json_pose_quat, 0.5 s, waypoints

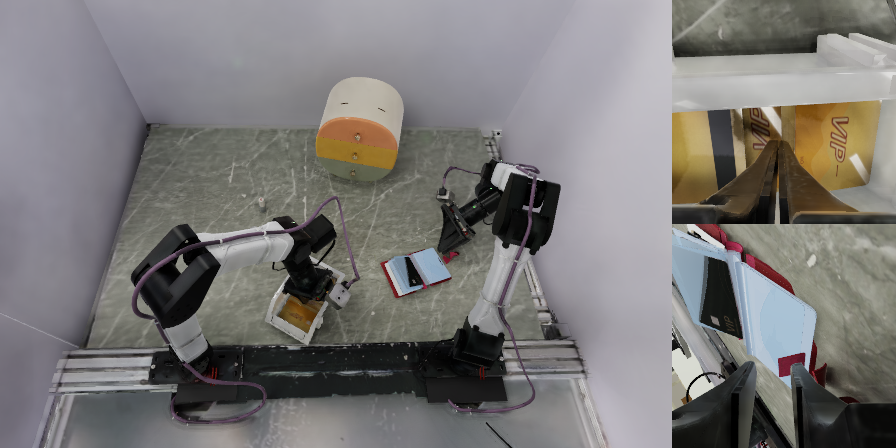R 289 -303 37, -27 74 -61, 20 -58 -79, 23. L 145 58 36, -34 -31 -89, -85 50 15, 0. Camera -175 35 938, 51 -5 -86, -3 -100 4
{"right": {"position": [0.289, -0.303, 0.037], "rotation": [0.433, -0.885, -0.151, 0.078], "gripper": 0.023}, "left": {"position": [0.145, 0.058, 0.036], "rotation": [0.230, 0.499, -0.834, 0.049], "gripper": 0.000}}

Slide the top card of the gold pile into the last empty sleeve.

{"right": {"gripper": 0.024}, "left": {"position": [0.143, 0.059, 0.034], "rotation": [0.230, 0.499, -0.834, 0.046]}}
